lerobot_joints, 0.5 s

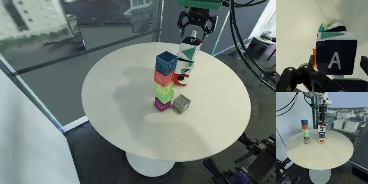R joints -8 23 2 -93 0 114 63, 662 -76 244, -2 1 -100, 91 41 -2, 88. Camera 294 433 518, 59 -35 -72, -53 -85 -2
{"j1.pos": -8.4, "j2.pos": 23.1, "j3.pos": 2.3, "j4.pos": -92.5, "j5.pos": -0.2, "j6.pos": 114.1, "j7.pos": 63.3, "grip.pos": 100}

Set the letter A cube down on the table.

{"j1.pos": -8.2, "j2.pos": 23.9, "j3.pos": 2.1, "j4.pos": -96.8, "j5.pos": -0.3, "j6.pos": 120.4, "j7.pos": 63.2, "grip.pos": 54}
